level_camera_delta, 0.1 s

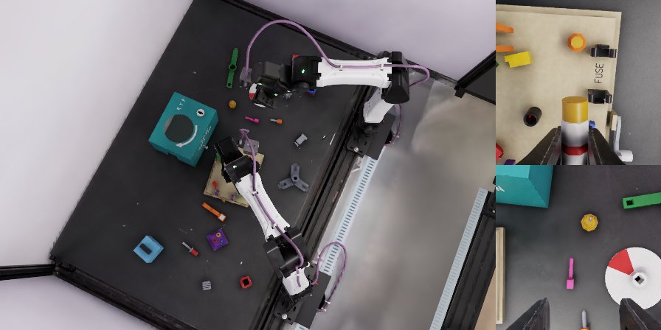R 35 1170 488, -46 88 15, 30 -1 95, 39. L -5 1258 266, 9 97 23, 97 -3 -25, 14. Camera 1369, 0 98 22, 100 0 0

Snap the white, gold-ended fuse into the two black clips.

R500500500500500500501 L524497515503504503486
